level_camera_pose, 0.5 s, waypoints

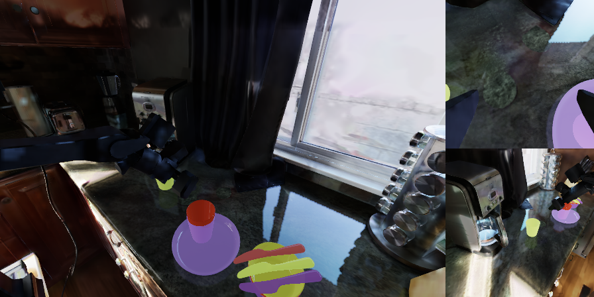R -112 347 441, 42 76 49, 75 1 -66, 85. Camera 478, 1 47 88, 100 -2 0
R472587360542576549575501434085

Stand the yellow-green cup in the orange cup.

R443590385523577560593500464086
